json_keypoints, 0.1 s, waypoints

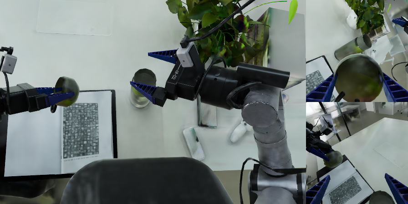R 379 -57 363, 39 87 -30, 85 -46 -26, 103. L 344 146 280, 35 -85 -40, -40 -52 75, 79. Camera 145 -4 933, 25 -13 -96, -4 -99 12
{"right": {"points": [332.4, -162.2, 399.4, 326.3, -28.9, 379.4, 430.8, -86.1, 347.2]}, "left": {"points": [301.6, 248.0, 327.7, 324.2, 120.6, 317.5, 364.0, 171.9, 243.1]}}

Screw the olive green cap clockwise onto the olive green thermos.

{"right": {"points": [342.8, -136.9, 400.3, 330.5, -2.9, 389.4, 438.9, -52.4, 357.3]}, "left": {"points": [325.0, 225.7, 338.9, 348.7, 100.8, 348.0, 377.3, 130.3, 272.5]}}
